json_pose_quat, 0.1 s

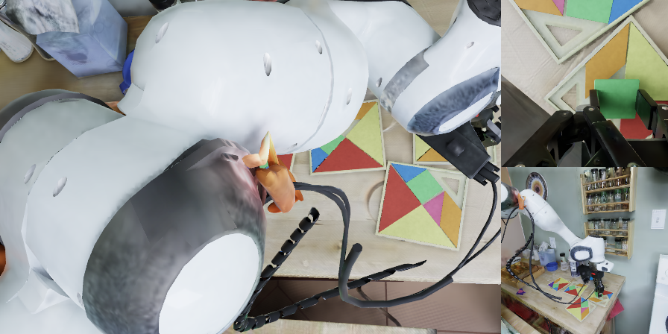R 454 -330 41, -2 -1 -100, 70 71 -2, 41. Camera 144 -205 856, 28 24 -93, 7 -97 -23
{"arm": {"position": [0.454, -0.330, 0.041], "rotation": [0.005, -0.378, -0.926, 0.009], "gripper": 0.041}}

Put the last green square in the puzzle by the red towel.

{"arm": {"position": [0.471, -0.346, 0.040], "rotation": [-0.001, -0.381, -0.925, 0.002], "gripper": 0.031}}
